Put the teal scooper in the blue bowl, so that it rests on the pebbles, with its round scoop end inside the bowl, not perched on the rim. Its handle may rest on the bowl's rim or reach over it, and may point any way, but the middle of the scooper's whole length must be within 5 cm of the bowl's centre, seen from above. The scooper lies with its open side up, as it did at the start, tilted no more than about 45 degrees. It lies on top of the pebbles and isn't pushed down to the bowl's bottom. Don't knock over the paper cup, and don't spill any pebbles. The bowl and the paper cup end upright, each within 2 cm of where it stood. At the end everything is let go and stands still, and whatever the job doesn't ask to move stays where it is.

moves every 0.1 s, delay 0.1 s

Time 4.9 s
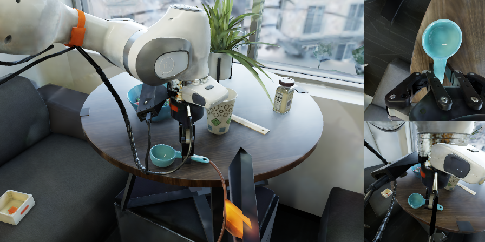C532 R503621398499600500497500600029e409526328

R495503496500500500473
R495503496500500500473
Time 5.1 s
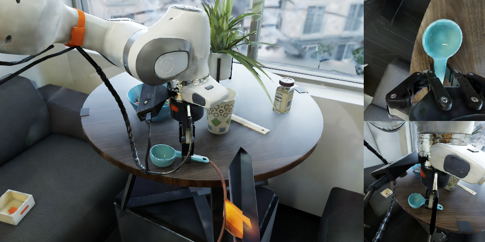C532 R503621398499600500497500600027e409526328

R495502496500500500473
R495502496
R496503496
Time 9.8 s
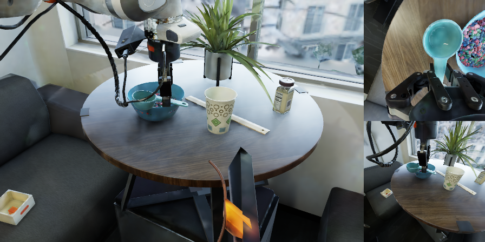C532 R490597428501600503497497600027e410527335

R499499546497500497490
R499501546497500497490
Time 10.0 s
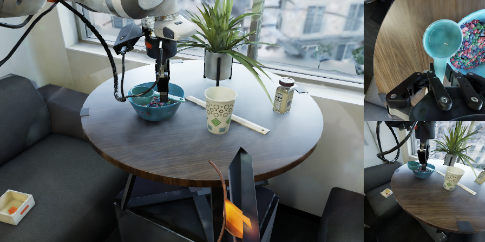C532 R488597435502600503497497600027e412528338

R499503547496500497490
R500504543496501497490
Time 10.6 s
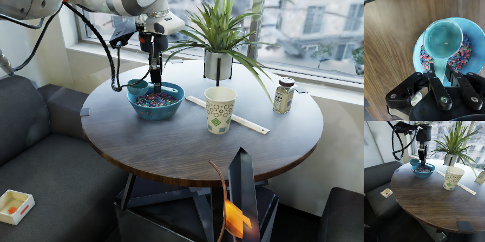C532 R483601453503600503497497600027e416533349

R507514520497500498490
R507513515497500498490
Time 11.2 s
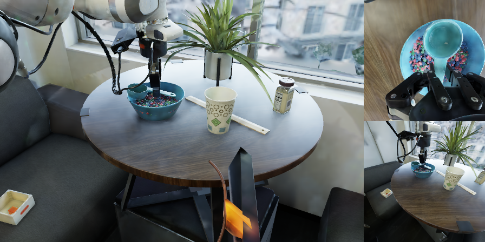C532 R482607458502600501497499600027e419536353

R510509509500500497490
R509510509500500497490
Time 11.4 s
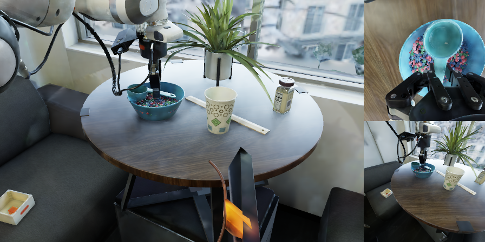C532 R482607458502600501497499600027e419536354

R509508508500500497490
R508506506499500497490
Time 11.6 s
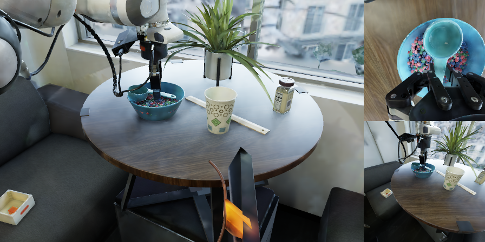C532 R482608458502600501497499600027e419536354

R507504506499500497490
R507503505499500497490
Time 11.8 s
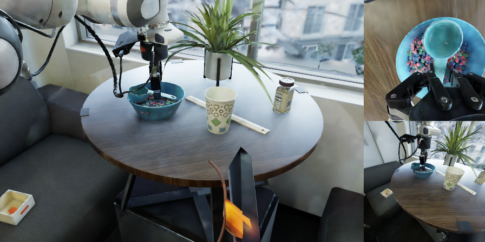C532 R482609459502600501497499600027e419537355

R507502505499500496490
R508502505499500496490
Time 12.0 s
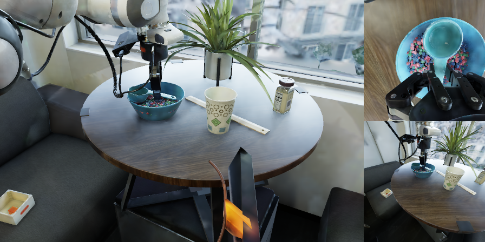C532 R482609459502600501497499600027e419537355

R507502505
R505501505
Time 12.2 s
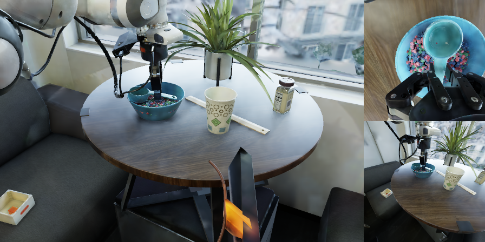C532 R483609459504600500497500600027e419537355

R505501503
R504501502
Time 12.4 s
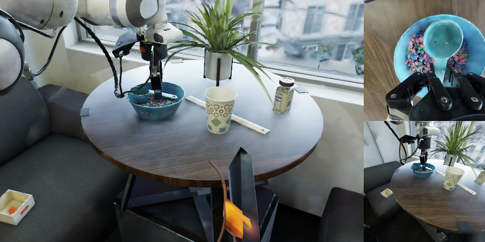C532 R483609460505600500497500600027e420537355

R503501500
R502501500
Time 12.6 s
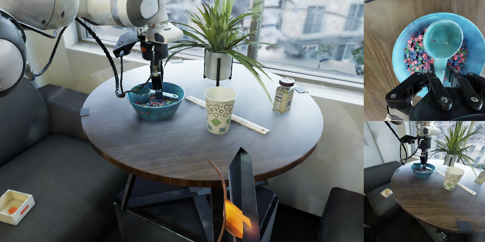C532 R484609460506600500497500600027e420537356

R500502499
R499502499
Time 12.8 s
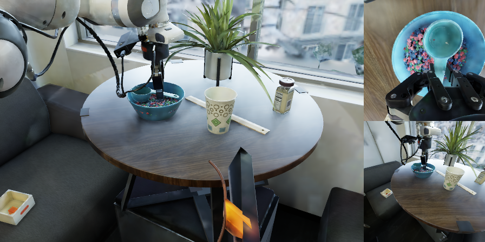C532 R484609460506600500497500600027e420538356

R499502499
R499501499
R499501499
R499501499
R499501499
R499501499
hold
R499501499500500501524
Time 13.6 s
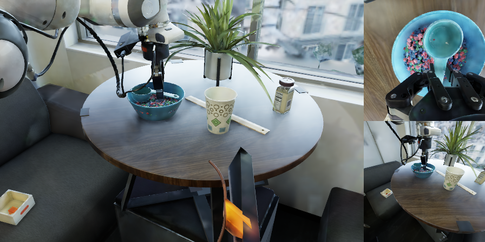C532 R484609460506600500497500600027e420538356

R499501499500500501524
R499501499500500501524
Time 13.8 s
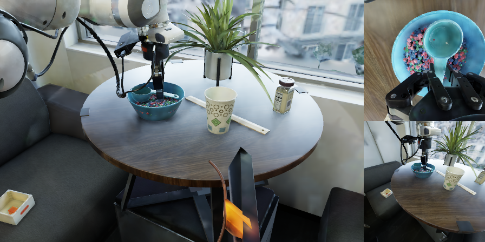C532 R484609460506600500497500600027e420538356

R499499499500500500515
R499496499501500500506
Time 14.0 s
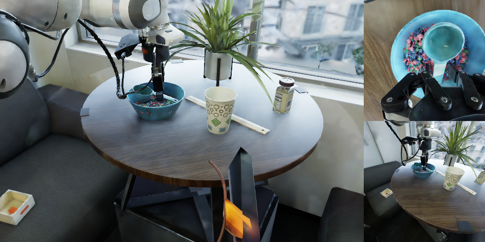C532 R484611460505600500497501600048e421538356

R499494499
R499494499
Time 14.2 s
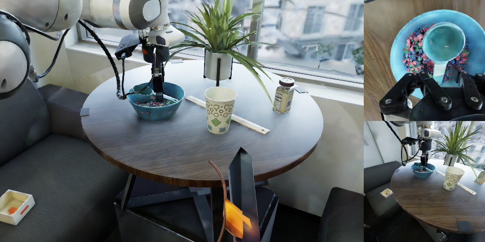C532 R484611460505600499497501600050e421538356

R499494499
R499495499
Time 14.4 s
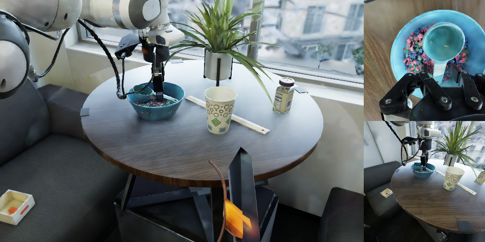C532 R484611460505600500497500600050e421538356

R499498499
hold
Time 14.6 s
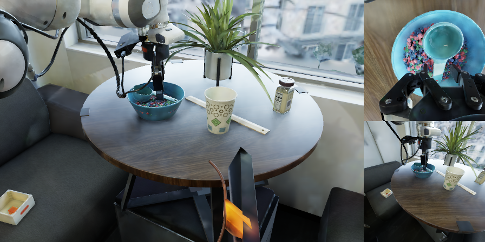C532 R485610460505600500497500600050e420538356

R499502499
R498493499500500501538
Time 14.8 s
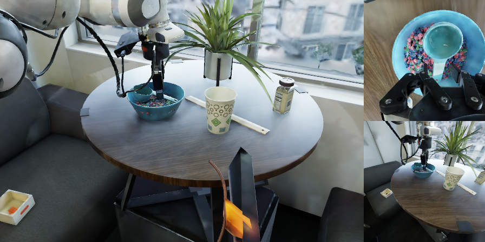C532 R485609460506600500498500600050e420538356

R497483499500500501538
R496464499500500501535
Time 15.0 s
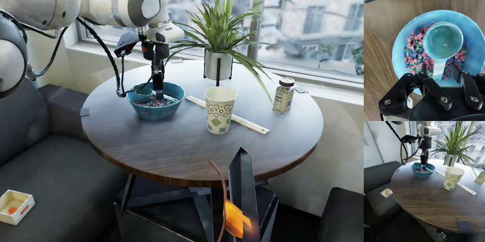C532 R485609460506600501498500600058e420537356

R495448499500500501525
R495444500499500501516
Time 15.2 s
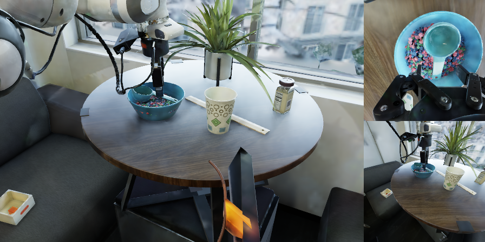C532 R485605460506600501498499600077e420537355

R495448501499499502507
R496467503
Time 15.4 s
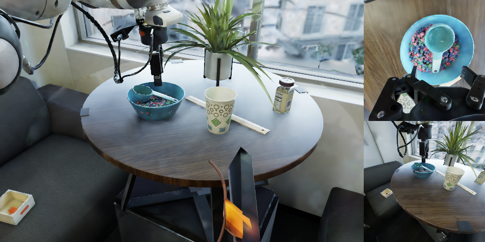C532 R484596459507600502498499600088e419536354

R497484504
R498496505
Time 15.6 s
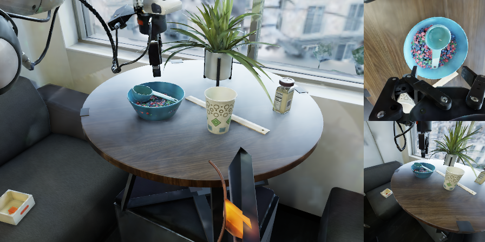C532 R484590459507600502498498600088e419536354

R498502505
R498503506
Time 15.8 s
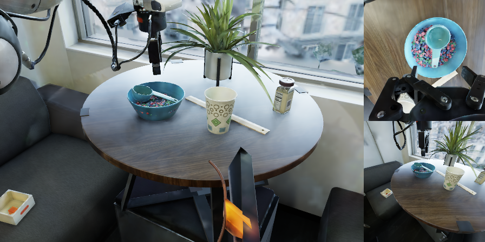C532 R484589459507600502498498600088e419536354

R498502505
R499500506
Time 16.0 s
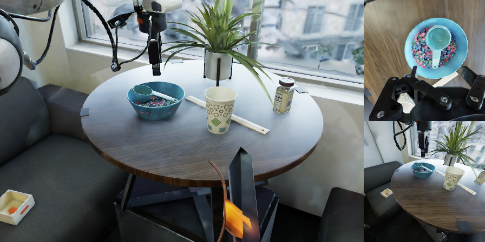C532 R483590459506600501498499600088e419537355

R500497505
R501496503
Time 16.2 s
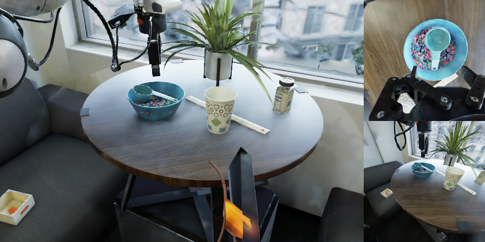C532 R483591460505600500497500600088e420538356

R501496501
R501497499
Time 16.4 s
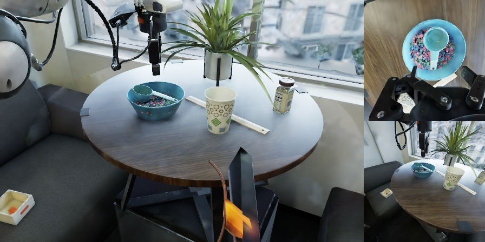C532 R483590460504600500497500600088e421538357

R501499498
R500500498
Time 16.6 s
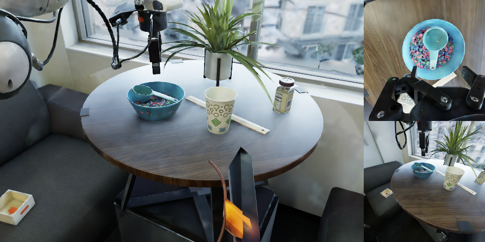C532 R483590460504600500497500600088e421539357

R500501498
R499501498
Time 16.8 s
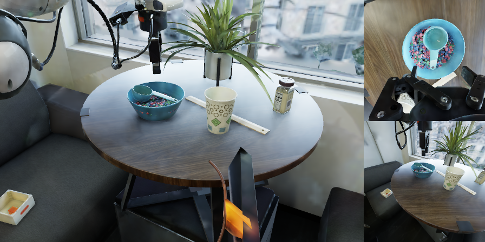C532 R483589460505600500497500600088e421539357

hold
hold
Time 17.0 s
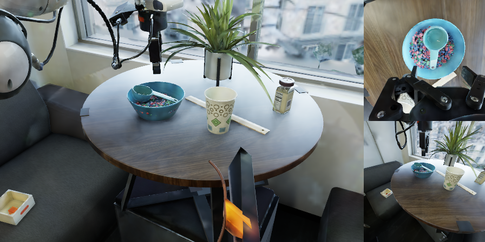C532 R483590460505600500497500600088e421539357

hold
hold
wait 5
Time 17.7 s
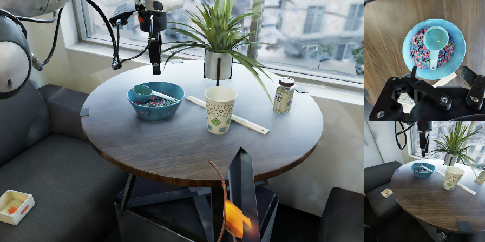C532 R483590460504600500497500600088e421539357

hold
hold
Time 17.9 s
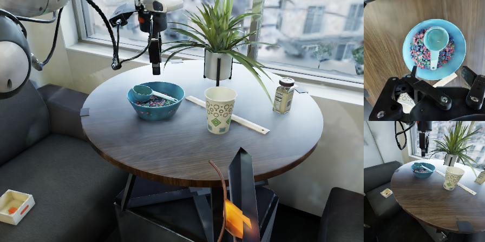C532 R483590460504600500497500600088e421539357

hold
hold
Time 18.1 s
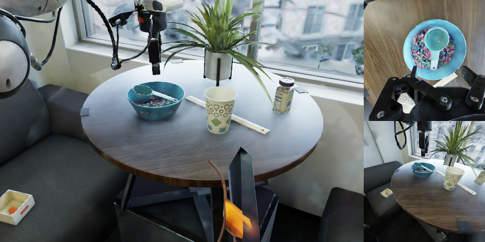C532 R483590460504600500497500600088e420538357

hold
R501501502
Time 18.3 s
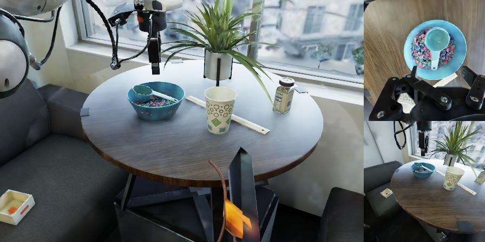C532 R483590459504600500497500600088e420538357

done
